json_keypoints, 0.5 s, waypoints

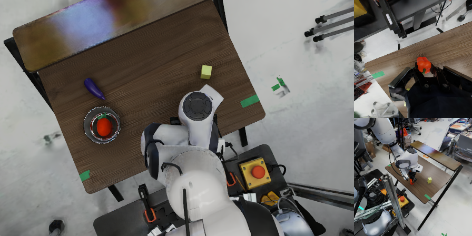R 484 -77 47, 0 0 -100, 29 96 0, 41. Camera 370 19 1317, 12 -5 -99, -37 -93 0
{"arm": {"points": [484.3, -77.1, 166.6, 475.2, -106.2, 46.6, 492.9, -48.2, 46.5]}}

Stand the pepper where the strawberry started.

{"arm": {"points": [484.7, -77.9, 163.3, 471.8, -119.9, 43.2, 497.4, -35.7, 43.3]}}
